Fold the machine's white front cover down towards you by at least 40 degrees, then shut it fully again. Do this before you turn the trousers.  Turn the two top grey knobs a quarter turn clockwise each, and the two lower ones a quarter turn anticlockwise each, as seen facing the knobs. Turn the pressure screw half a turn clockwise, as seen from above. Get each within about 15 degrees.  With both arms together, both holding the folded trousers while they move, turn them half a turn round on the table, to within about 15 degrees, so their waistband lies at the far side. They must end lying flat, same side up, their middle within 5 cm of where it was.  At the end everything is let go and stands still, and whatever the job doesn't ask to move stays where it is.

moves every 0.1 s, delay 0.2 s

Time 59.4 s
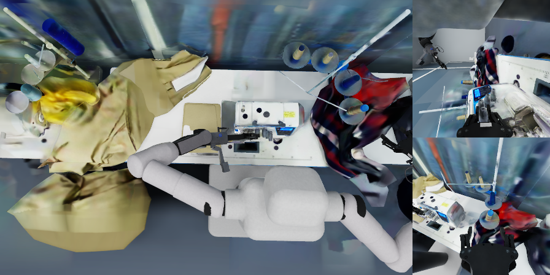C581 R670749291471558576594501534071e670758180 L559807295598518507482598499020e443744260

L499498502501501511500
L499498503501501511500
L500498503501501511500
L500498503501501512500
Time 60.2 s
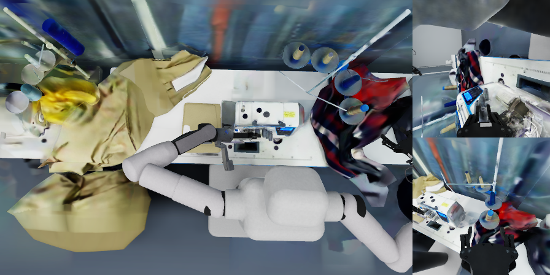C581 R670749291471558576594501534071e670758180 L559807295588548504452588500020e441737257

L500498503502501511500
L500498503502501511500
L500498503501501512500
L500498503501501512500
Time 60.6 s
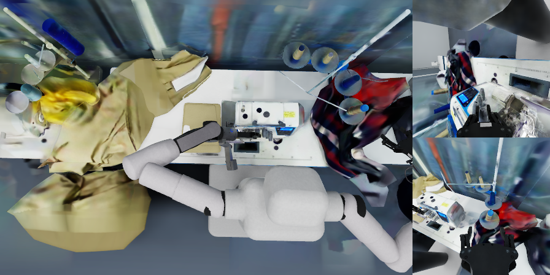C581 R670749291471558576594501534071e670758180 L558807295579562502438579500020e442734259

L500499503502501511500
L500499503502500511500
L500499503501500511500
L500499503501501512500
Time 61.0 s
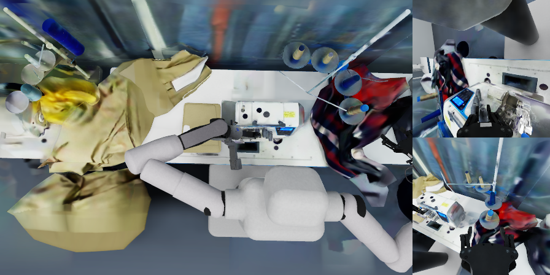C581 R670749291471558576594501534071e670758180 L558807295567574502426567501020e445731264

L500499503502501512500
L500499503502500512500
L500499503502500511500
L500499503502501511500
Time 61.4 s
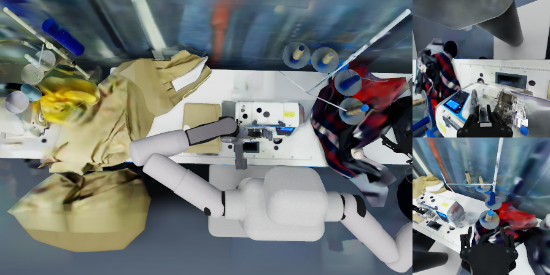C581 R670749291471558576594501534071e670758180 L558808295554584502416554501020e450726270

L500499503501500512500
L500499504501500512500
L500499504502501511500
L500499504502500511500
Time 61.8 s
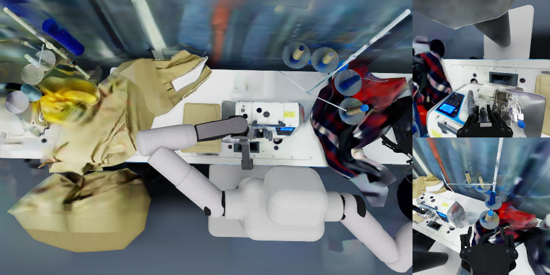C581 R670749291471558576594501534071e670758180 L558808295539592502408539502020e457721277

L500499504502500512500
L500499504502500512500
L500499504502500512500
L500499504502500511500
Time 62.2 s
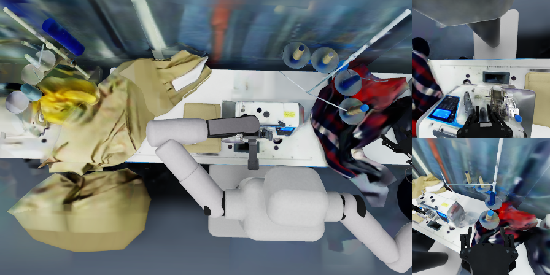C581 R670749291471558576594501534071e670758180 L558808295524597503403523503020e466716283

L500499504502500511500
L500499504501500511500
L500499505501500510500e532478506
L500499505502500509500e532475503
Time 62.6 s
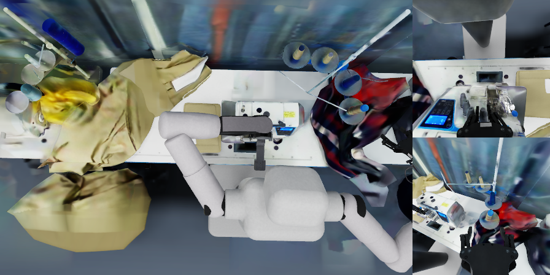C581 R670749291471558576594501534071e670758180 L557808295508600504400508503020e476711288

L499499504503500508500
L499499502502500507500
L499499501501500505500
L499499500501500504500e518481495
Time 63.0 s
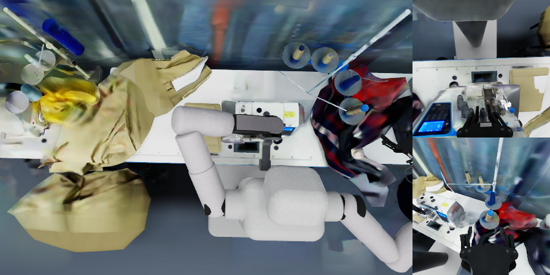C581 R670749291471558576594501534071e670758180 L557808295496600505400496504020e486705290

Le514482494
L498499504502500501506
L499499504
L499498504
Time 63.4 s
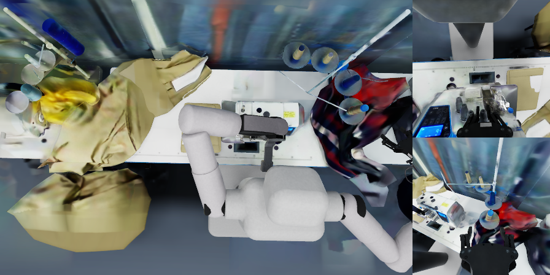C581 R670749291471558576594501534071e670758180 L557808294493600505400493504018e491701289

L499499504
L499499504
L499499504
L499499504
L499499504
L499499504
L499499504
L499499504
L499499504
L499499504501499500514
L499499504
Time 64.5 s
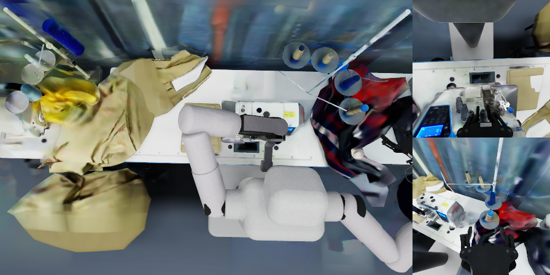C581 R670749291471558576594501534071e670758180 L557808294493600505400493504018e491701289

L500499502
L501500499500500500491
L501500499500500500490
L501500499500501500493
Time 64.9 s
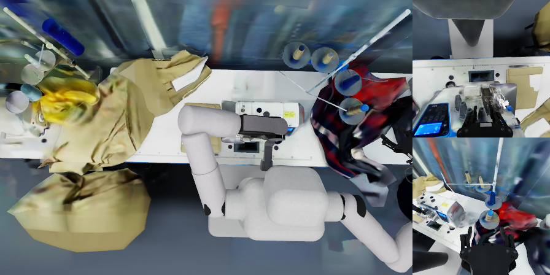C581 R670749291471558576594501534071e670758180 L557808295493600507400493503028e491701289

hold
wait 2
L499500493
L499500487
L496483493500500500500
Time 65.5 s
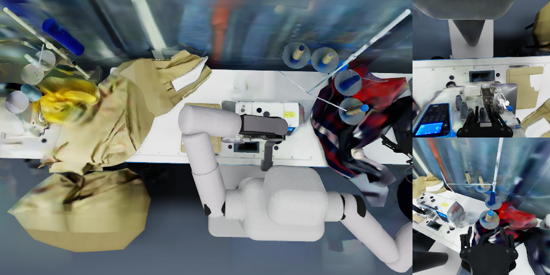C581 R670749291471558576594501534071e670758180 L557808295493600507400493503022e490699288

L493466504502499499500e489472478
L489455518508498498509e482463467
L483453524513499498509
L482467529513499498507
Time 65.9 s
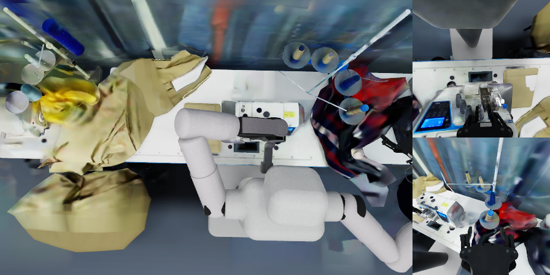C581 R670749291471558576594501534071e670758180 L554797295493599510400493502023e487693282

L485481531512498499500e489484478
L485490531511498499500e496486482
L485492531511499500500
L486496526509498500500
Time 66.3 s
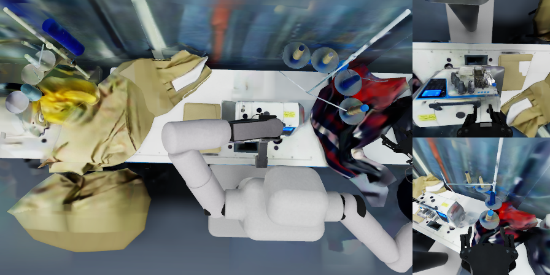C581 R670749291471558576594501534071e670758180 L548788308495596528400495499030e481686273

L490498521507498499500
L492499517505499499500
L494499513504499500500
L497500508
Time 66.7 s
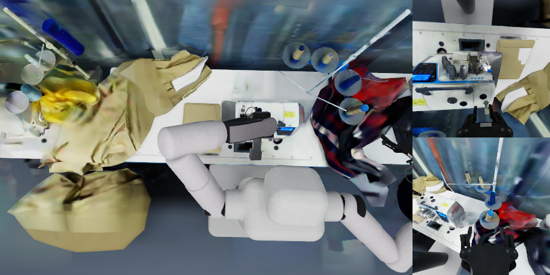C581 R670749291471558576594501534071e670758180 L543786317495592538400495497030e479685271

L498499508502500499500
L497499509503500499500
L497500508
L498500507502499500500e494507503
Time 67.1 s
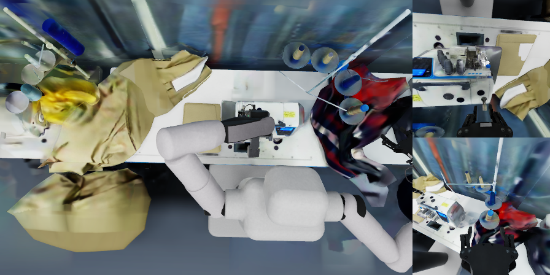C581 R670749291471558576594501534071e670758180 L541786321495591541400496496030e478685271

L498500507502499499500e493508504
L499501506502500499500
L499500504
hold
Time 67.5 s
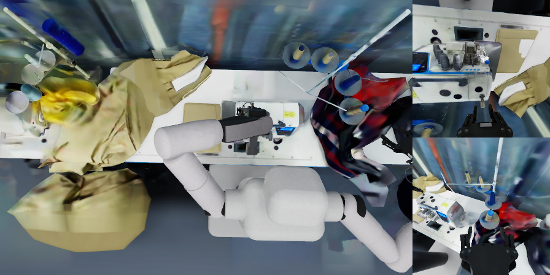C581 R670749291471558576594501534071e670758180 L540785324494589545400496495030e477687271

hold
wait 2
L501505502
L501508503
L501508503
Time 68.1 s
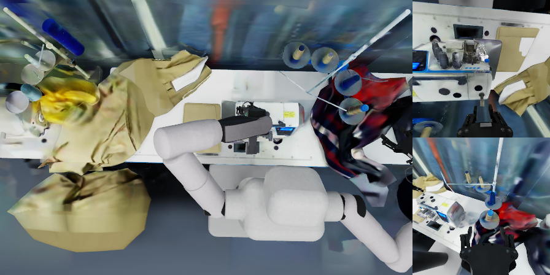C581 R670749291471558576594501534071e670758180 L540786324495589545400496496030e477687272

L501507503
L500507503e496510507
L500507503e495511508
L501507502
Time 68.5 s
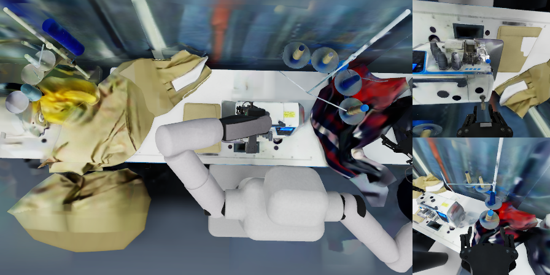C581 R670749291471558576594501534071e670758180 L540789326494589545400495496030e477688273

L501505503
L500503502500500499495
L500501501500500499495
L500500500500499500490
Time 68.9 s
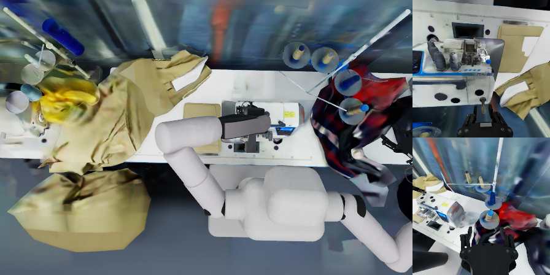C581 R670749291471558576594501534071e670758180 L540791327495589545400496496029e476691275

L500500499500500500490
L501500499500500500490
L501500499500500500491
L500500499500500500492
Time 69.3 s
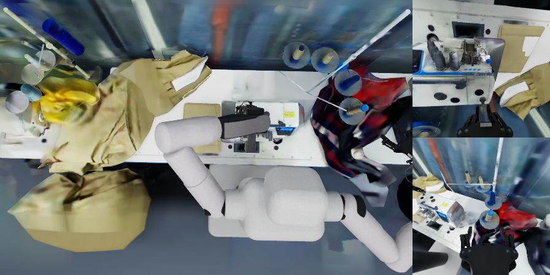C581 R670749291471558576594501534071e670758180 L540791327495589545400497495017e476691275

L500500500500500500494
L501500500500500500495
L501500500500500500495
L501500500500500500495
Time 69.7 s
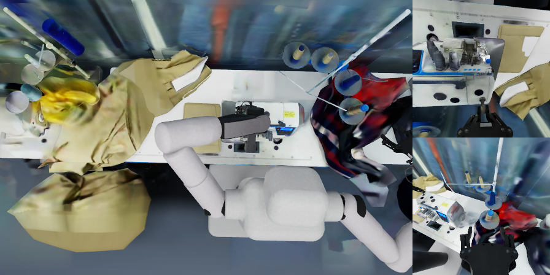C581 R670749291471558576594501534071e670758180 L540791327494589545400496495012e476691275

L501500500500500500505
hold
hold
hold
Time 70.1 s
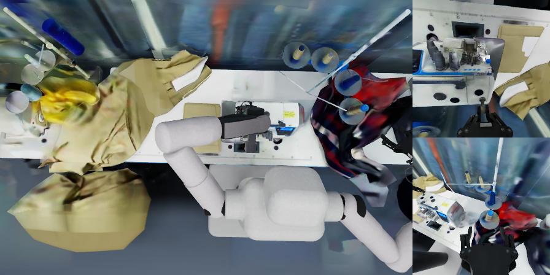C581 R670749291471558576594501534071e670758180 L540791327494589545400496495012e476691275

L500500500500503499500
L500501499500505498500
L500501499499509496500
L500500500499512494500e472517493
L500500500499513493500e466522491
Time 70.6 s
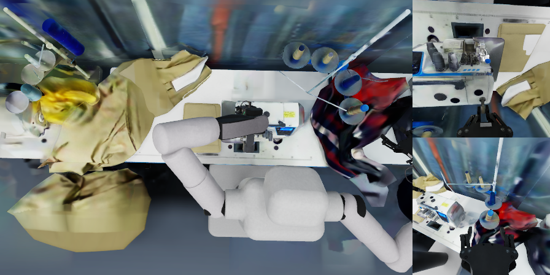C581 R670749291471558576594501534071e670758180 L540791327500589545400498503012e472693274

L500500500500513493500
L500500500500514493500
L500500500499514493500
L500500500499514493500e474527490
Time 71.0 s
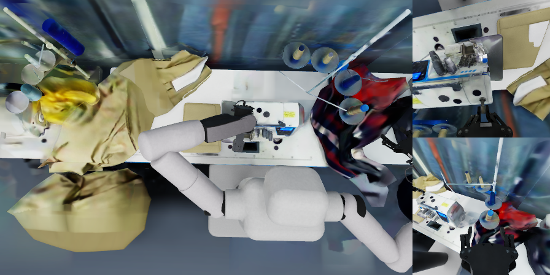C581 R670749291471558576594501534071e670758180 L541791327517589543403507524012e461700270

L500500501499514493500e475530490
L500500501499513492500
L500500501499513493500
L500501501499514493500
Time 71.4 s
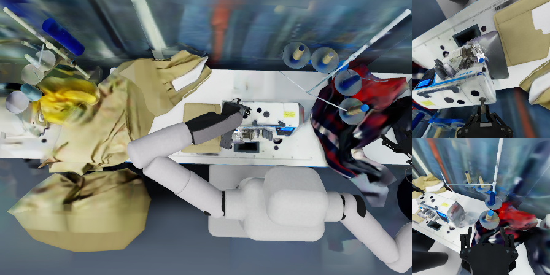C581 R670749291471558576594501534071e670758180 L541791326534586537412516544012e452709266

L500501501499514493500
L499501501499513493500
L499501501499513493500e493516498
L499501502499514493500
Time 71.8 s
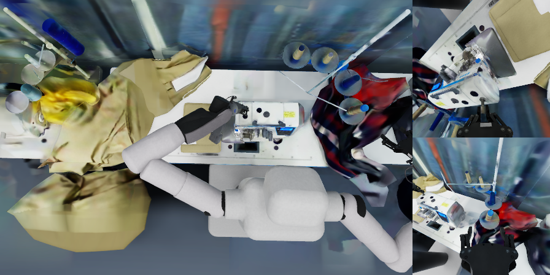C581 R670749291471558576594501534071e670758180 L541791326549583527425525562012e448714263

L499501502499514493500
L499501502499513493500
L499501502500513493500
L499501502500514494500
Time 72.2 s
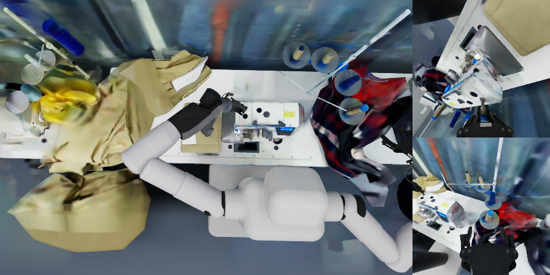C581 R670749291471558576594501534071e670758180 L542791326562577514444532576012e447718264

L499502502500514494500
L499502502499514494500
L500502502499514494500
L500502502500514494500
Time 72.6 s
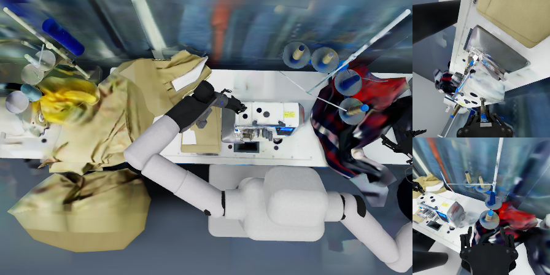C581 R670749291471558576594501534071e670758180 L542790325571571499465537586012e449720268

L500502502500514494500
L500501501500512495500
L500501501500511495500
L500501500500509496500
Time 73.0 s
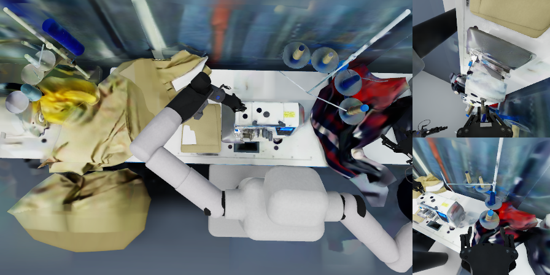C581 R670749291471558576594501534071e670758180 L542790325575564484486539591012e454720274

L500500500500506497500
hold
hold
hold
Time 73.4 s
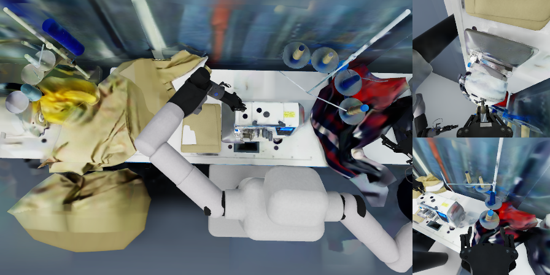C581 R670749291471558576594501534071e670758180 L542790325576561477496540592012e456721277

hold
L500501500500500500519
L500500500500500500519
L500500501500500501514
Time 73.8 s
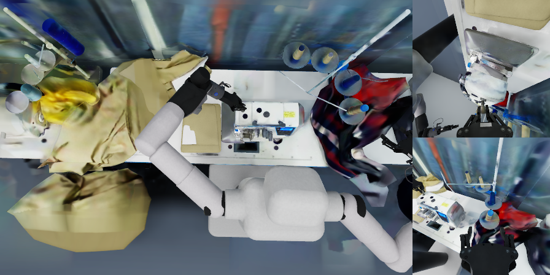C581 R670749291471558576594501534071e670758180 L542790325576561477497540592016e456722277

hold
hold
hold
hold
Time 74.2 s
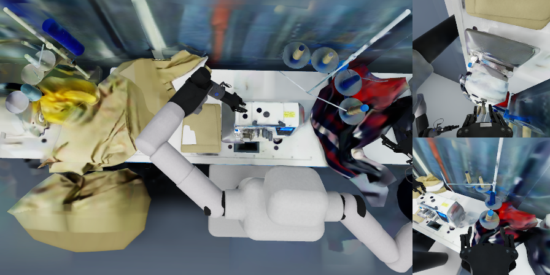C581 R670749291471558576594501534071e670758180 L542790325576561476497540592029e456721277

L500500500500496501500
L500499498500493503500
L501498496500488505500
L501498497500485506500
L501498496500484507500
L501499497500483508500
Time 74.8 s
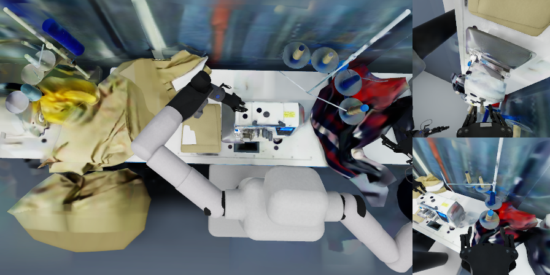C581 R670749291471558576594501534071e670758180 L542790325574567490478539590029e452720272

L502498497501483508500
L502498496501483507500
L502498496500483507500
L502499497500483508500
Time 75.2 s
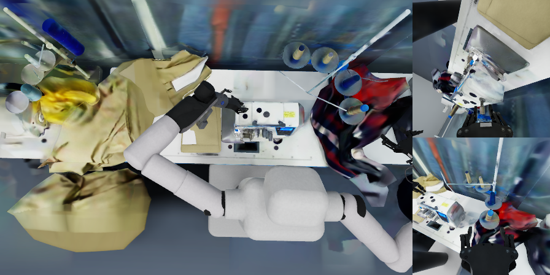C581 R670749291471558576594501534071e670758180 L542791326566575509450534580029e448719266

L502499498501483508500
L501499497501483508500
L502499497501483508500
L502500497501483508500
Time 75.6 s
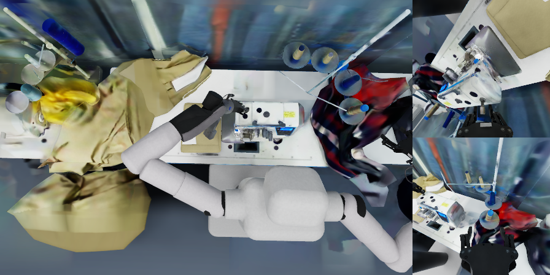C581 R670749291471558576594501534071e670758180 L541791326552582526427527563029e447717263

L502500497500483508500
L502500498500483508500
L502500499501483509500
L501501498500483509500
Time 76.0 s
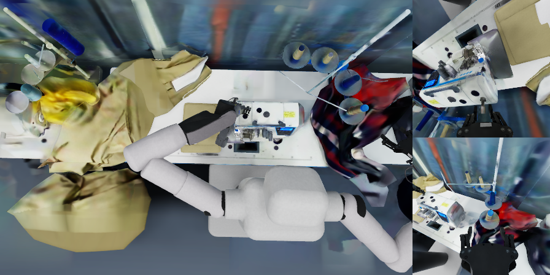C581 R670749291471558576594501534071e670758180 L541791327533586538410517540029e451712266

L501500498500483509500
L502499499501483508500
L502500499501484508500
L501500499500485508500
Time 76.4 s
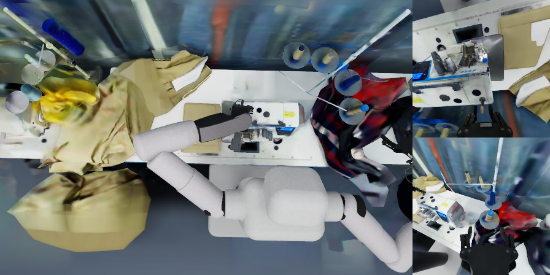C581 R670749291471558576594501534071e670758180 L540791327511589544401506514029e460705273

L501500500500489506500
L501500500501492504500e523481505
L500501499500496502495e515485500
L498499502501499501495
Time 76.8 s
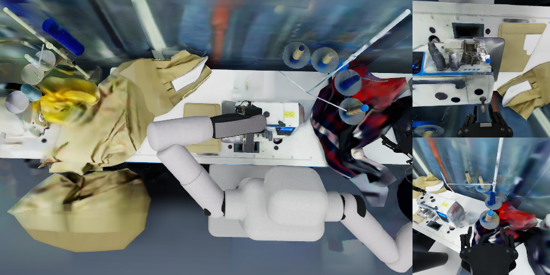C581 R670749291471558576594501534071e670758180 L541791326496590544400498496029e469700278

L499500501500499500490
L500500500500500500490
L500500500500500500490
L500500500500500500491
